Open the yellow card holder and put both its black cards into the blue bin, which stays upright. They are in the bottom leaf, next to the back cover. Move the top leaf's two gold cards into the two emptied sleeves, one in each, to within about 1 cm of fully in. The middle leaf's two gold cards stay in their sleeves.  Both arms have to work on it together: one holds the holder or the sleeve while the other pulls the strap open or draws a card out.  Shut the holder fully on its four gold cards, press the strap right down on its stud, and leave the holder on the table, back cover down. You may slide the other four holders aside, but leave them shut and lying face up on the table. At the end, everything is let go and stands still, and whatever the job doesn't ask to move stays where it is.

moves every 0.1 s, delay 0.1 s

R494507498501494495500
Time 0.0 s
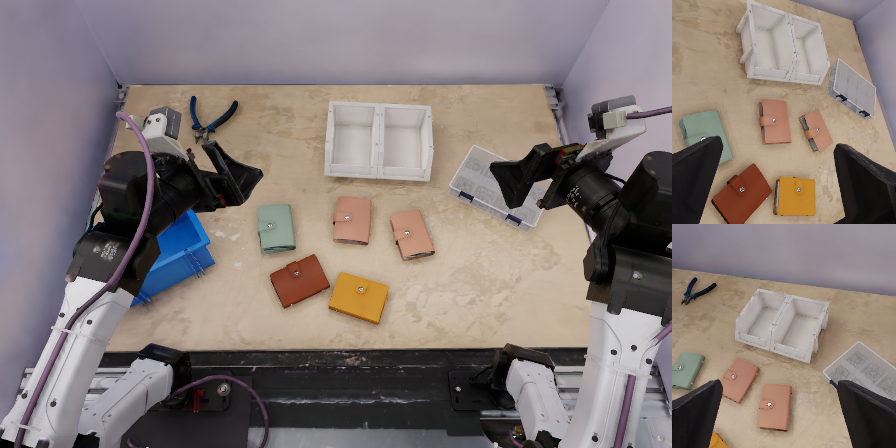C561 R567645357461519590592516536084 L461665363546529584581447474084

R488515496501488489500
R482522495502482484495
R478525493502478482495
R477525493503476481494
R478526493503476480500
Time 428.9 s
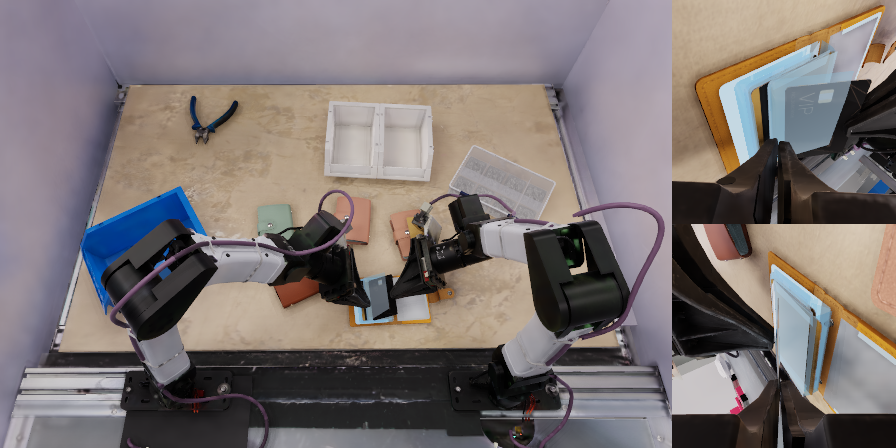C561 R527731336414550490550587501000 L517736334566575503575433505000

R501497505503500499500 L498503499
R501497505503500499500 L498503499
R501497505 L498503499
R500497504 L498503499
R500498503 L498503499
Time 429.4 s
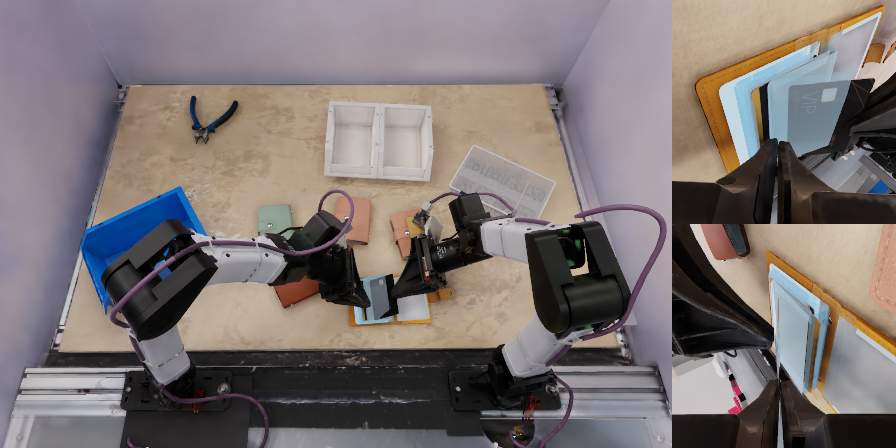C561 R528730336415552490552586501000 L517736334566575503575433505000

R499498502 L498503499
R499498501 L498503499
R499498501 L498503499
R499498501 L498503499
R499498501 L498503499
R499499501 L498503499
L498503499
L498503499
R509493501 L498503499
R519487502 L498503499
R527480502 L498503499
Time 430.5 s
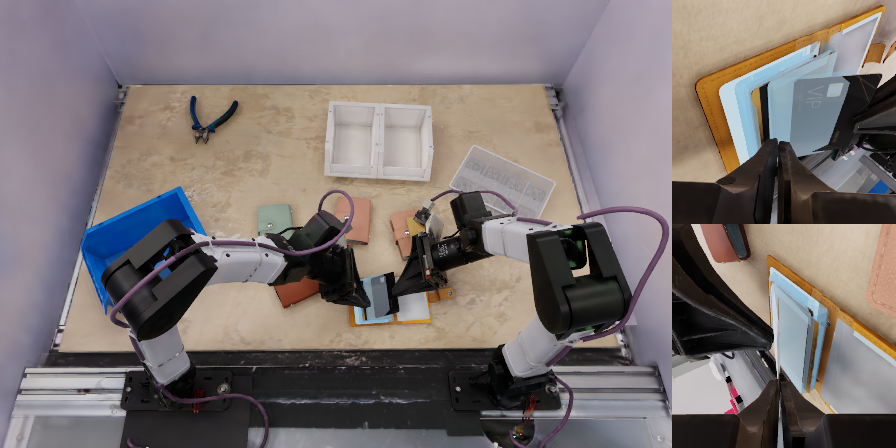C561 R529730338415552492552585503000 L517736334566575503575433505000

R529477497 L498503499
R520468489496497502500 L497496499
R510461484495497502500 L497489499
R499463482494498506500 L488478498
R492468484494500510500 L479467498
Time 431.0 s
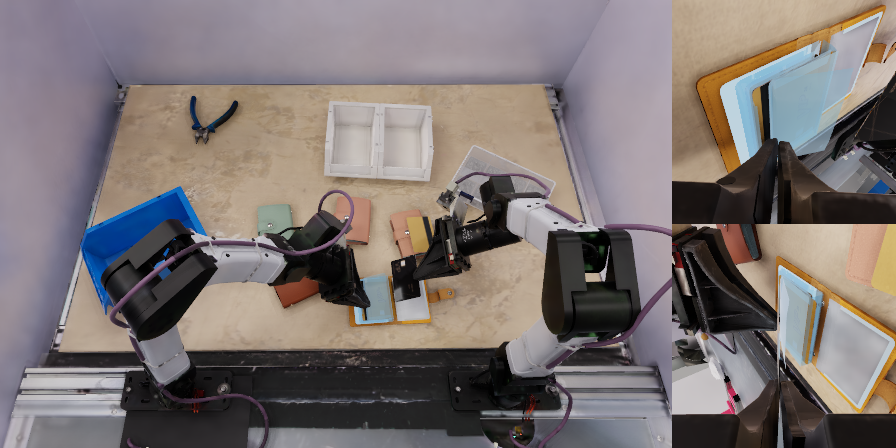C561 R538720342415553496552585507000 L516736333565576503576435506000

R488477486493502514500 L478456502502502492514
R485482488493503515500 L482449506504504481507
R483483489493504516500 L486452505503507474508
R481483490493504516500 L491454503502510470500
R480482493494504516500 L497449504504511466508
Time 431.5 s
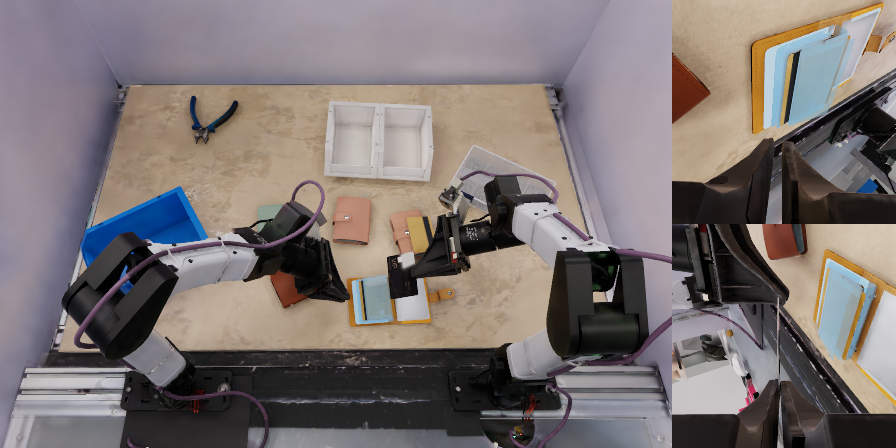C561 R535711340409541498541591505000 L505730335568573504573432511006

R479482494494504517500 L499443505507512462506
R479482494494504517500 L499439505509513461509
R480482496495504517500 L498437506510513460505
R480481498496503517500 L496437505511513460509
R481480500496503517500 L494437504510513460506
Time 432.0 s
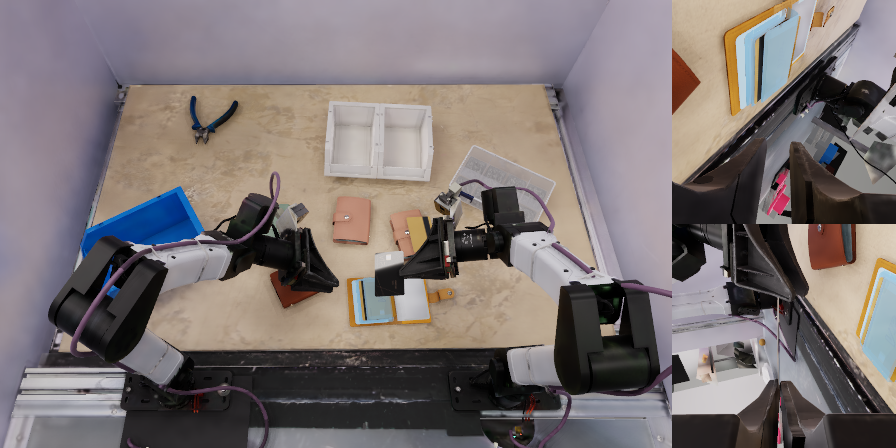C561 R529706338403525503525597502000 L500721338587549501548413512018

R481479501497503516500 L494439502509513461509
R481477501498503516500 L494441501509513462506
R481475501499504516500 L500445498509513468506
R481474501500504517500 L504445496511512474500
R486481502499504513500 L509448494513510481500
